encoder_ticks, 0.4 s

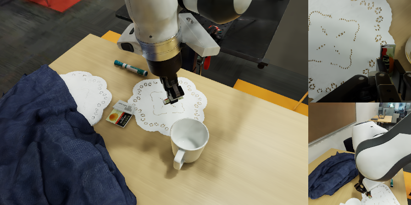R joints 47 35 -37 -117 40 131 23, 537 132 129, -15 12 -98, 65 76 0, 13. Camera 937 309 615, -56 -32 -76, -49 87 -1
2584,2448,1629,718,2509,3543,2312,13

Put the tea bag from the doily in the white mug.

2488,2547,1687,930,2539,3379,2364,0
